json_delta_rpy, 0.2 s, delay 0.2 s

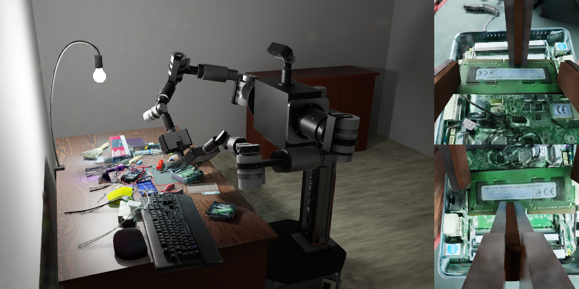R 463 -83 58, -20 54 -82, 93 36 0, 0. L 457 -51 68, 31 -68 -66, -93 -36 -6, 63. Camera 947 1676 824, -32 -88 -34, -94 34 0

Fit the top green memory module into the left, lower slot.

{"right": {"position": {"x": 0.0, "y": 0.0, "z": -2.5}}, "left": {"grip": 0.80}}
